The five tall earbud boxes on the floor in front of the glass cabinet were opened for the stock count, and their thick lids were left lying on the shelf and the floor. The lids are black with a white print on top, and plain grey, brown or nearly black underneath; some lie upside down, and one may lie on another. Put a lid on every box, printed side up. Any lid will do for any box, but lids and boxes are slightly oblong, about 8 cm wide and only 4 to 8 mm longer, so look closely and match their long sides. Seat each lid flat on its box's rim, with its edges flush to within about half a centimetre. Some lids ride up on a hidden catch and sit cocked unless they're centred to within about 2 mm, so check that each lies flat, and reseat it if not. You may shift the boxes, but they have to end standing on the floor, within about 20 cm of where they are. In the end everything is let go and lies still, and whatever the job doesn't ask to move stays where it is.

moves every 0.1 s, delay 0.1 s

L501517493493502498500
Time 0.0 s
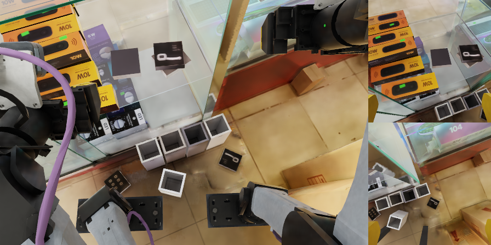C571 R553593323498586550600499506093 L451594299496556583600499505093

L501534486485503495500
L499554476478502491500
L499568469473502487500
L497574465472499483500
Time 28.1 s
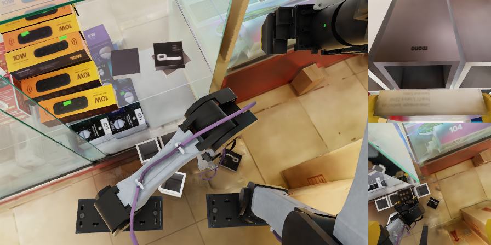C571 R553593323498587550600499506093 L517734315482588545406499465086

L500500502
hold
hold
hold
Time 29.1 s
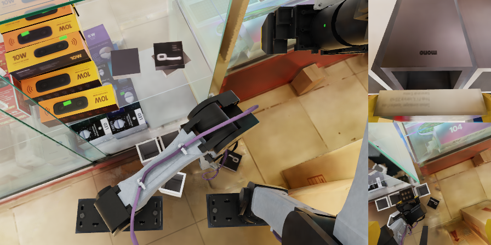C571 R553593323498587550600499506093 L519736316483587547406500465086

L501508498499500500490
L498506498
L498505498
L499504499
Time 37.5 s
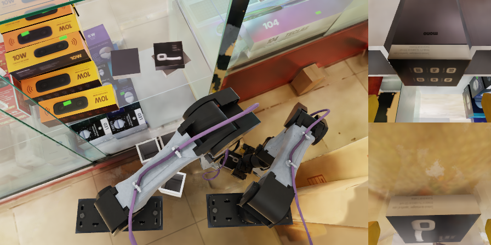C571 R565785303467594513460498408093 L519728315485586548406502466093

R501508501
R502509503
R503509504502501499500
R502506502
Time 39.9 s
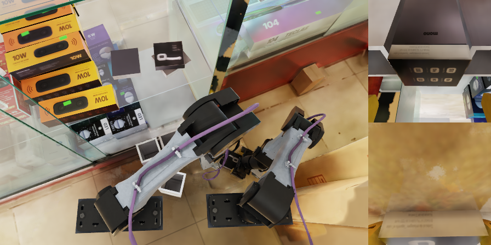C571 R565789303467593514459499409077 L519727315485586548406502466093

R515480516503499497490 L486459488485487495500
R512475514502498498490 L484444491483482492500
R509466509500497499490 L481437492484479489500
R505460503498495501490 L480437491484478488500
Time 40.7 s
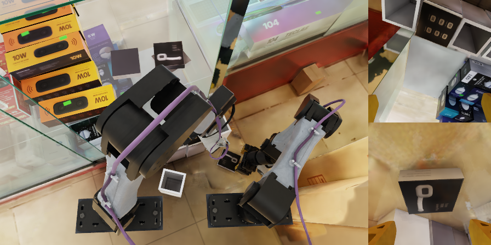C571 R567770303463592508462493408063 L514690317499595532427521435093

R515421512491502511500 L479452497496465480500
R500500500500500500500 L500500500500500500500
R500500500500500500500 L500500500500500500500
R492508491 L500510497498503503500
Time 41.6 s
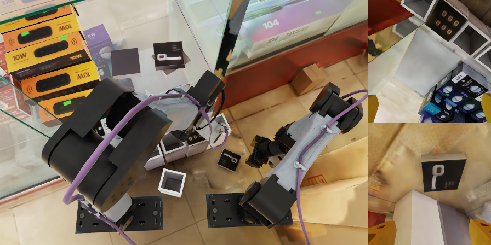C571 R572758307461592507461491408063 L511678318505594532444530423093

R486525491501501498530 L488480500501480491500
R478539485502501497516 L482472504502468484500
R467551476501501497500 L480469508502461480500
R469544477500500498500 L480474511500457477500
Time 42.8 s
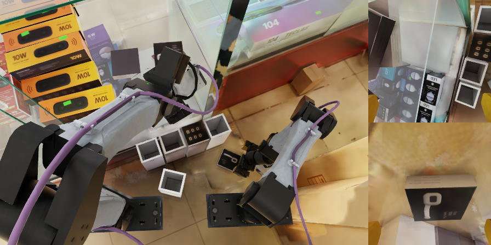C571 R566777304466593512460497408092 L495659330509586550558536427093

R495509495 L496476538503454472500
R496506496 L495473542505453471500
R496506496 L493472545506452471500
R495506495 L494472546508455473500
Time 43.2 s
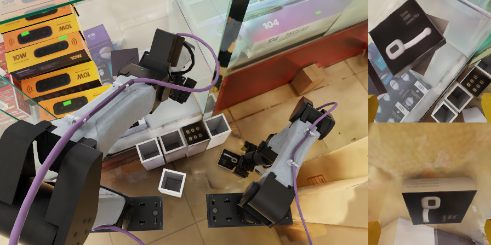C571 R565778304466593512460497408092 L494651339509581557590518460093

R495506495 L496471547509459476500
R495505495 L498476542509468482500
R497503496 L500479538508476487500
R500502498 L500488530506485493500
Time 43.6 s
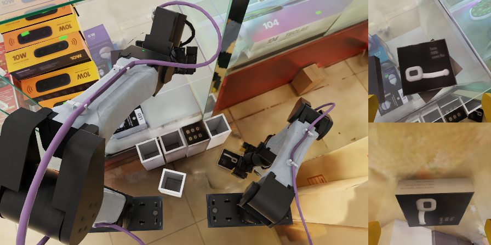C571 R564779303466593512460497408092 L493643350505576565600498494093

L500494525505491497500
L500499522503494500500
L500501522503495501500
L500499521503496501500
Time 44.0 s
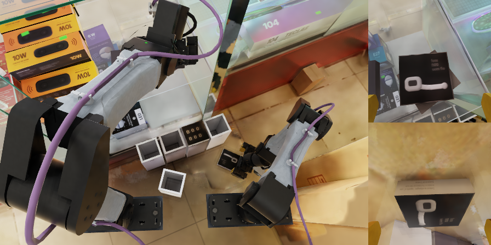C571 R564779303466593512460497408092 L494642353503575566600494502093

L499498517503497501500
L499496515504497500500
L499496515504497500500
L499497515504497500500
L499496515504497500500
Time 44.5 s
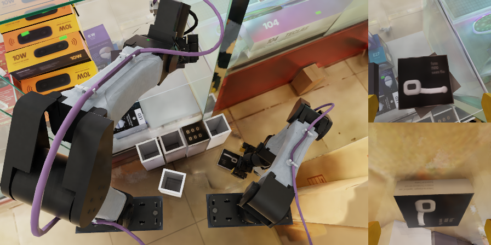C571 R564779303466593512460497408092 L494642354503575566600494503093

L499496513503497500500
L498496510503498500500
L498496507503498500500
L499499503
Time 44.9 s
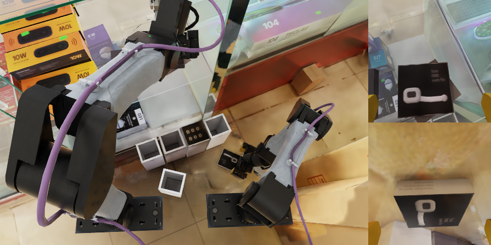C571 R564779303466593512460497408092 L494642357501574567600494505093

hold
hold
L501502499
L501502498
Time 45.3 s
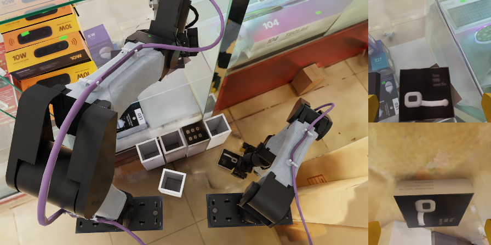C571 R564779303466593512460497408092 L493641358500573569600494506093

L501502498
L501501498
L500501498
L500501499
L500501499
L501501499
R500504499 L500501499
R500509498
R500508497
R498504496
R499500498
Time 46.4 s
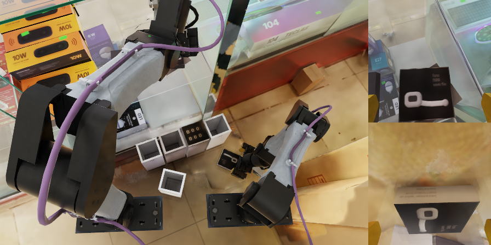C571 R564782303466593513460498408092 L493641358500573569600494506093

hold
hold
R499499498
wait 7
R498503497
R497507494
R497509494
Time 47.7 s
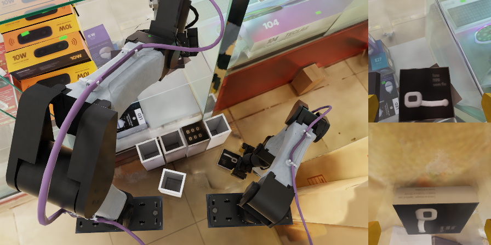C571 R564782303466593512461498408092 L493641358500573569600494506093

R496509494
R498508497
R500507501
R501508503
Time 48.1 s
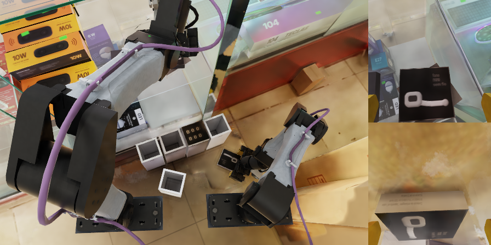C571 R563784301465593511461497408092 L493641358500573569600494506093

R501509502
R499510501501501500500
R498510500
R498507499
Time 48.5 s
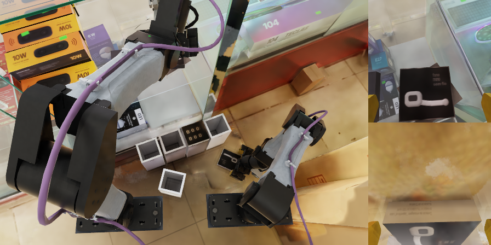C571 R564786302466593513461498408092 L493641358500573569600494506093

R499504499
R499502500
R500502501
R500502500
R500502501
hold
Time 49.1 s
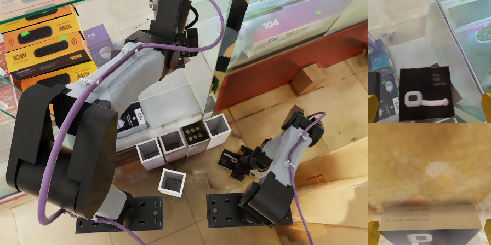C571 R564788302466593513461498408092 L493641358500573569600494506093

R499501499
R499501499
hold
hold
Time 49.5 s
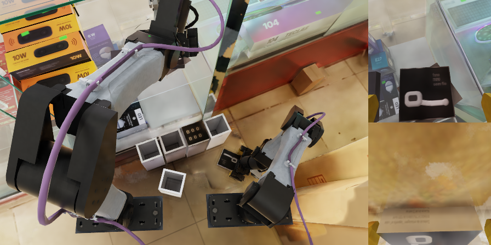C571 R564788302466593513461498408092 L493641358500573569600494506093

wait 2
R500500500500500500470
R500500500500500500470
R500500500500500500483
R500500500500500500486
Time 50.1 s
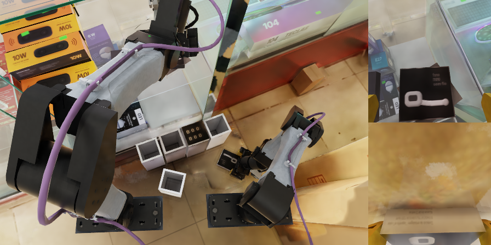C571 R564788302466593513460498408077 L493641358500573569600494506093

R499500500500500500486
R500500500500500500486
R507492509502499498490
R514485519503499497490
R514480518503499497490
R513475517502499498490
R511465512500498499490
R508458507498496500490
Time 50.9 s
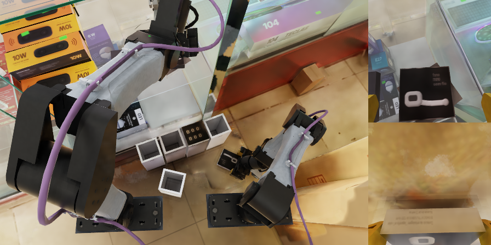C571 R563785301466593512460497408077 L493641358500573569600494506093

R511445502494495502490
R517437502492493504490
R524429510493497505490
R528424517494501506490
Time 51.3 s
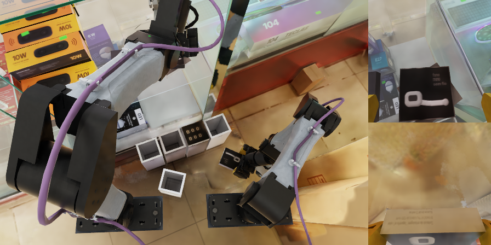C571 R564770300461592504462488408077 L493641358500573569600494506093

R523421523496503508490
R515421524498503511490
R503425527501496511490
R493428531505490512490
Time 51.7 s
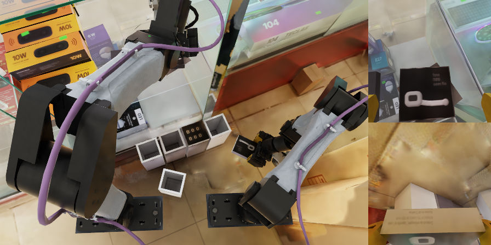C571 R574749309458591503460484410077 L493641358500573569600494506093

R477441537509477507490
R463452541511465503490
R452464544513457498490
R451470544514455495490
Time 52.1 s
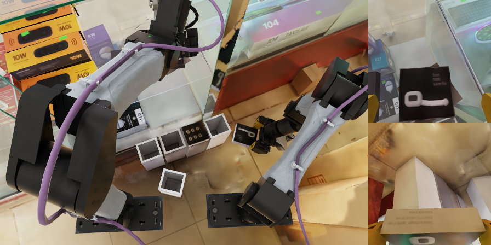C571 R571735317455589499476487404077 L493641358500573569600494506093

R458474542514459493490
R465475540515463491490
R474486528510472493490
R480496517506480495490
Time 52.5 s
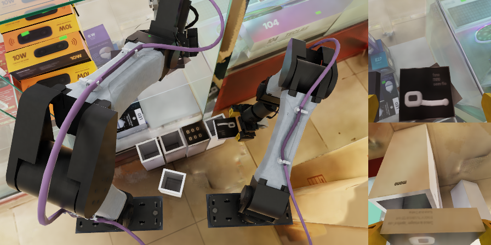C571 R551731326461591488523497403077 L493641358500573569600494506093

R491499515505488497490
R497499514504493498490
R500501513504495498490
R499503511503496499490
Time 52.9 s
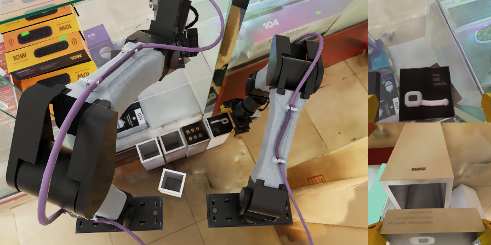C571 R547730331465593487534500406077 L493641358500573569600494506093

R499506508502497499490
R497509507501496499490
R497507505501496499490
R497504504501497499490
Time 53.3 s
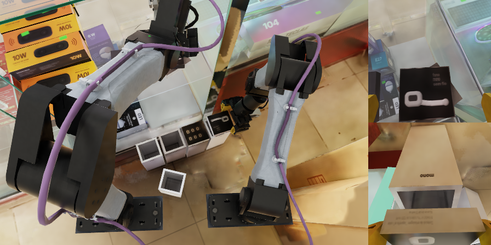C571 R547732333465593488535501406077 L493641358500573569600494506093

R498501503501497500490
R499500503
R499500503501497500490
R499500502
hold
